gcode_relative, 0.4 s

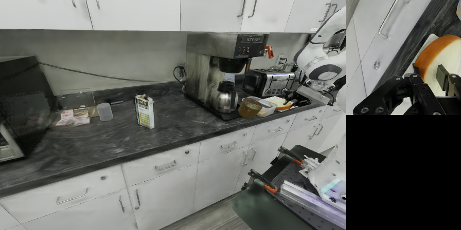R 388 326 252, 13 45 -88, -38 85 38, 30. Camera -636 45 619, 47 74 -48, 84 -54 -1

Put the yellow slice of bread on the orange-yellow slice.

G91 G1 X-6.8 Y15.1 Z28.1 A-0.1 B-0.1 C-0.2 S0.2
